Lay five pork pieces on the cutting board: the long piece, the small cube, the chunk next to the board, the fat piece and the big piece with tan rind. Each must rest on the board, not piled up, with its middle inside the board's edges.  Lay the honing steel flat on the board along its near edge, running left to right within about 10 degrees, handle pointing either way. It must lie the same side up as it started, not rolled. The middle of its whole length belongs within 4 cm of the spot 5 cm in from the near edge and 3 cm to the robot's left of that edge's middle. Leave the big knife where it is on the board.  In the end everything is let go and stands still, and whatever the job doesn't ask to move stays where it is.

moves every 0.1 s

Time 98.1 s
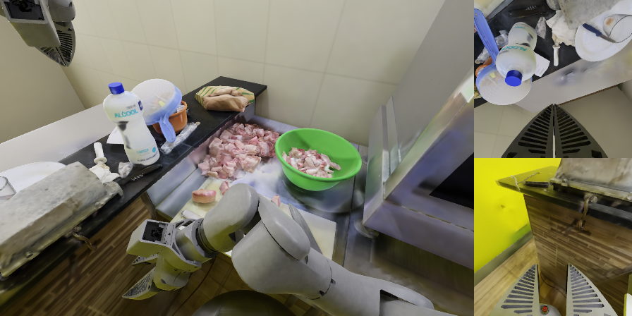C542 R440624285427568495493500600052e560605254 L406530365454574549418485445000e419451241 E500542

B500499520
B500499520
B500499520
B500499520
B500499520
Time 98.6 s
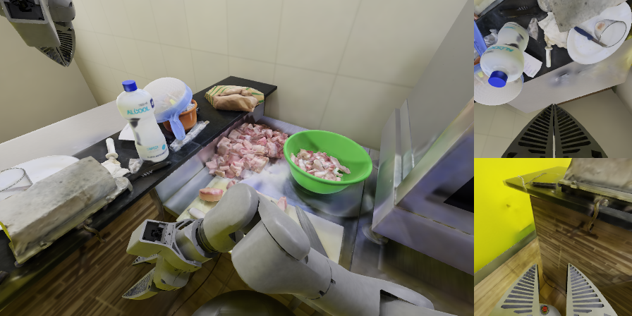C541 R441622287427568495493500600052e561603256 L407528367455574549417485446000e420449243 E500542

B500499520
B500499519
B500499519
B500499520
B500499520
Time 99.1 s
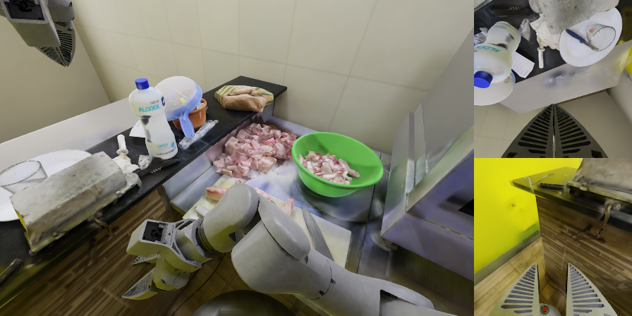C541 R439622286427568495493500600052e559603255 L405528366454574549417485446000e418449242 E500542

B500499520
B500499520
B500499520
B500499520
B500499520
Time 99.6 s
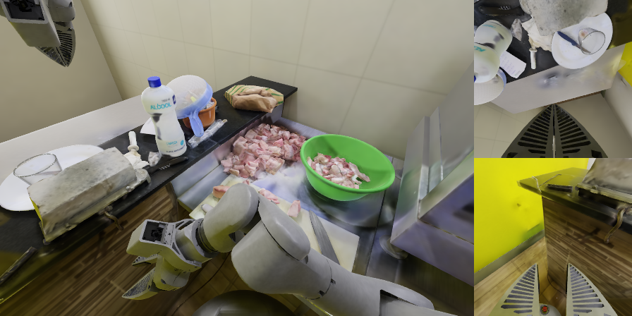C541 R439622286427568495493500600052e559603255 L405528366454574549417485446000e418449242 E500542

B500499520
B500499520
B500499514
B500499508
hold
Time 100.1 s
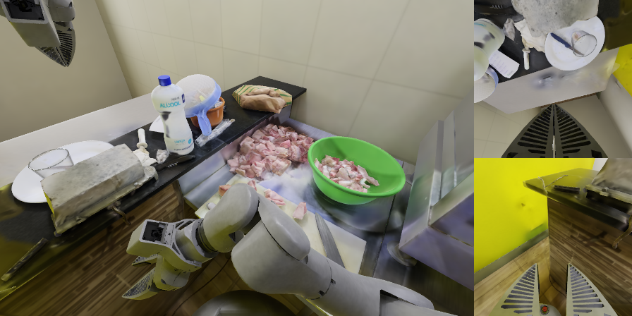C541 R439622286427568495494500600052e559603254 L406528366455574549417485446000e418449243 E500542

hold
hold
hold
L500515497494499497500
L499530494489498495500
L499524495492498496500
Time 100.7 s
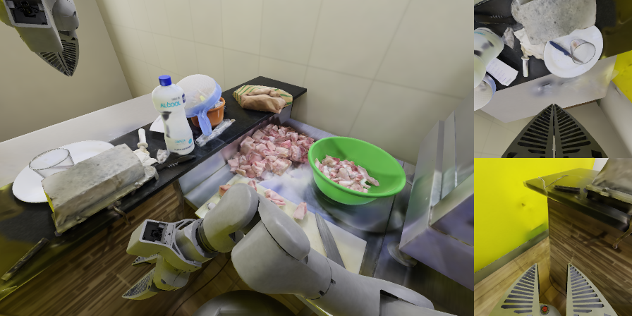C541 R439622286427568495494500600052e559603254 L405534365457579543417484446000e418450248 E500542

L500525495492498496500
L500532493489498495500
L499534493488498495500
L499535493488497494500
L499538493487497494500
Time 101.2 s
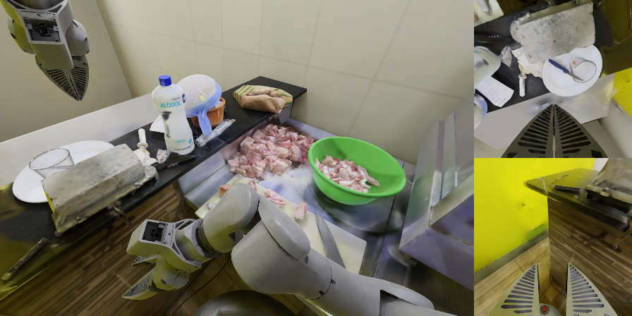C541 R439622286427568495494500600052e559603254 L405549363463589526418482446000e417452259 E500542

L499535493488498495500
L500535493488498495500
L501537493488498494500
L500534493489498494500
L500532493490498495500
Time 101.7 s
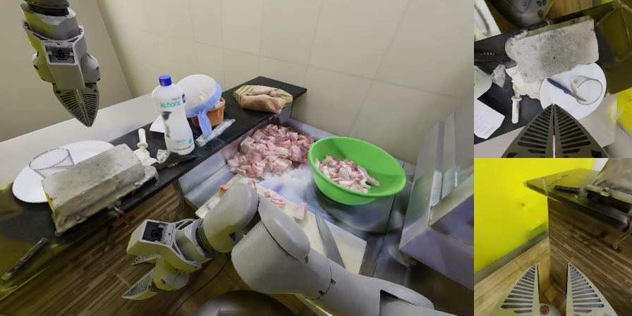C541 R439622286427568495494500600052e559603254 L404565360471595508418479447000e417458273 E500542

L501531494491498496500
L501529495494499498500
L502526496
L501515499
L500514499
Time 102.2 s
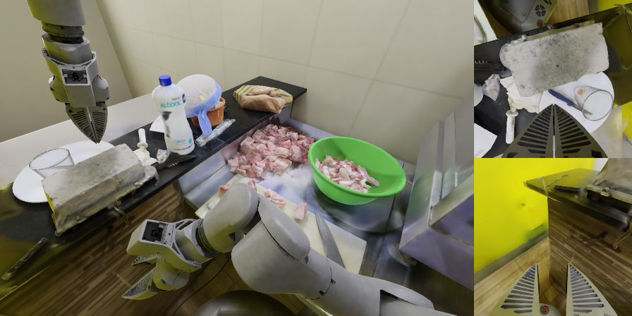C541 R439622286427568495494500600052e559603254 L405576358473596501417477448000e417463280 E500542

L500515499
L500515498
L500509499
L500508499
L500508500e492505500
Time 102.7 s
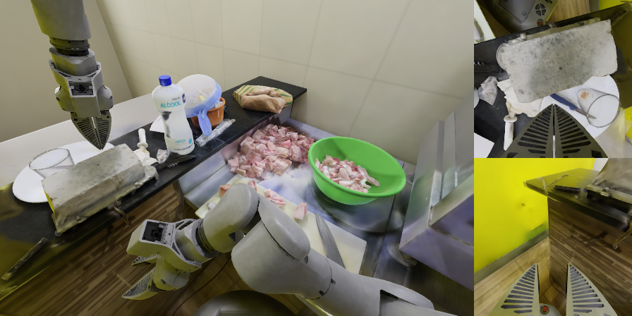C541 R439622286427568495494500600052e559603254 L405581358473596501418477448000e416464281 E500542

L500508499e491506500
L500508499
L499507499
L500506500
L501506500
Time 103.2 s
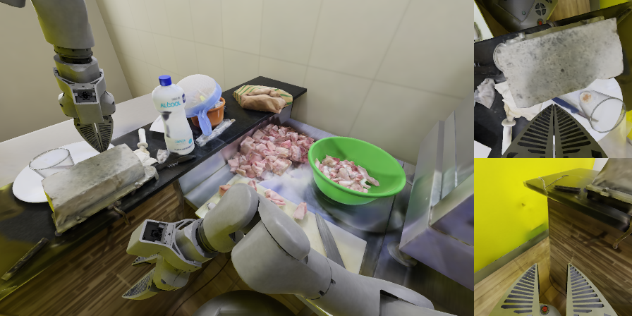C541 R439622286427568495494500600052e559603254 L405585357473596501418477448000e414466281 E500542

L500504500
L500502500
hold
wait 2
L499501498501494500500
L499501494502488500500
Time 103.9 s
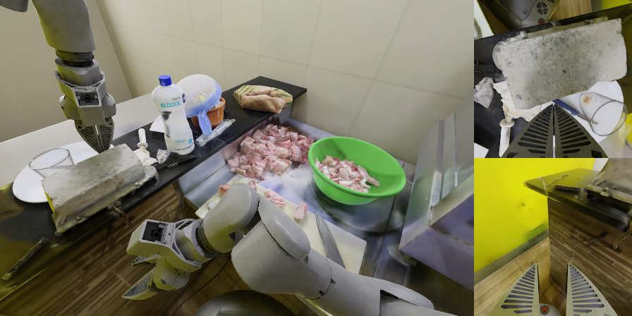C541 R439622286427568495494500600052e559603254 L405586357473596500420478444000e414466281 E500542

L501499491503484499500
L501498492503483500500
L501497493502488500500
L501498494502493500500e494499493
L502498493501497500500e493500492
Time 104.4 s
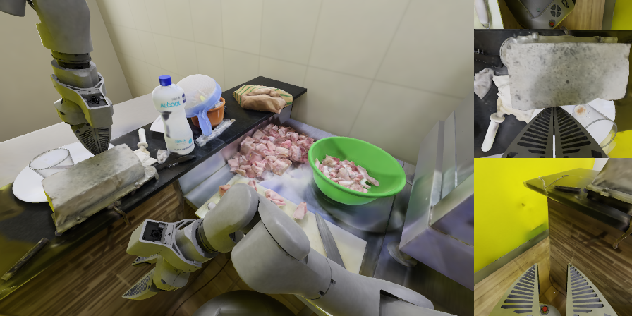C541 R439622286427568495494500600052e559603254 L404586353473596499433481428000e413464278 E500542

L503499493
L504499491
L504499490
L504500489
L505500489
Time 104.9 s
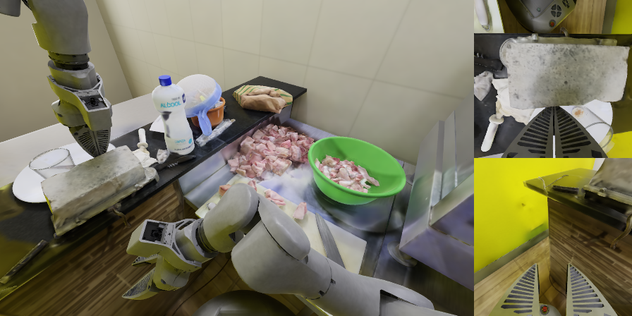C541 R439622286427568495494500600052e559603254 L405585350473596500434481428000e411463275 E500542

L505500489
L504501490
L504501492
L504501492
L504501491
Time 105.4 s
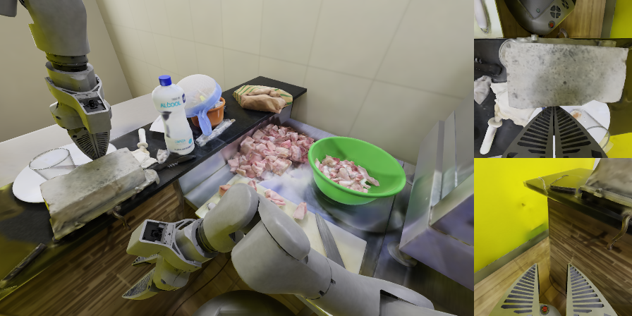C541 R439622286427568495494500600052e559603254 L406585348473596500434481428000e411462273 E500542

L504501491
L503501493
L503501495
L503501496
L502501496
L502501496
L503501496
L503501496
L502501496
L500492502
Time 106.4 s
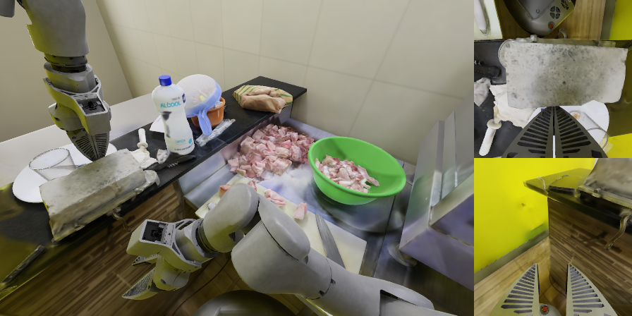C541 R439622286427568495494500600052e559603254 L407585347473596500434481428000e410462272 E500542

L498483509
L499470511
L501462507
L503457506
L503457506
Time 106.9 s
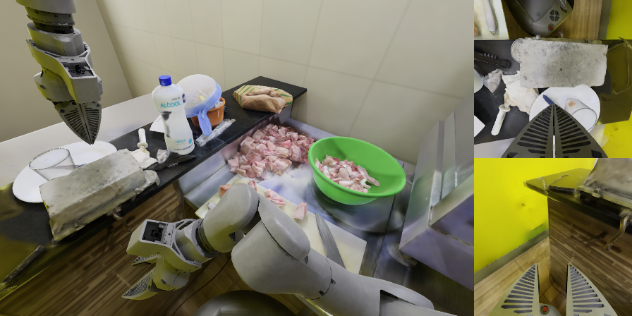C541 R439622286427568495494500600052e559603254 L407569350474596498434481428000e413460271 E500542

L502473504e514490498
L500489502
L501498500
L503499500
L502499500
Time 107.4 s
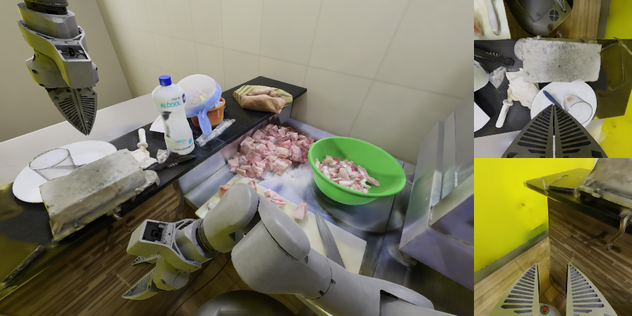C541 R439622286427568495494500600052e559603254 L407564351473596499434480428000e416457270 E500542

L502499500
hold
hold
hold
hold
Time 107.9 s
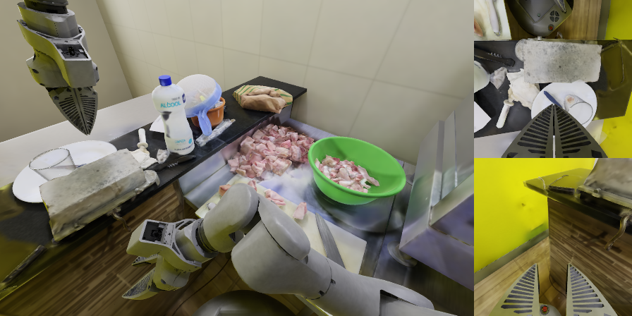C541 R439622286427568495494500600052e559603254 L407564351473596499434481428000e416457270 E500542

hold
hold
hold
hold
hold
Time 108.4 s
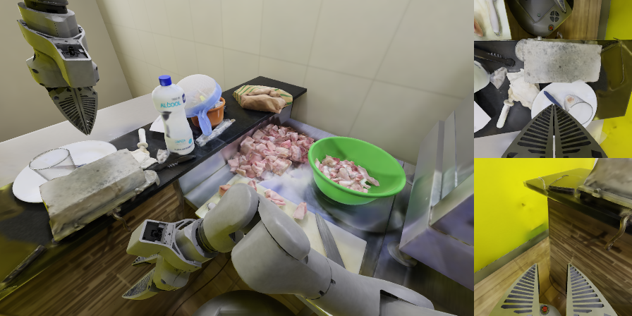C541 R439622286427568495494500600052e559603254 L407564351473596499434481428000e416457270 E500542

hold
hold
hold
hold
hold
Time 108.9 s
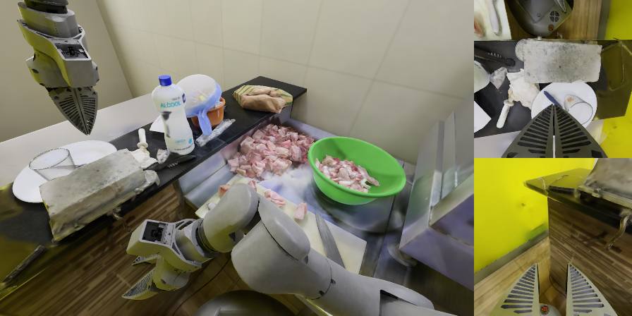C541 R439622286427568495494500600052e559603254 L407564351473596499434481428000e416457270 E500542

done
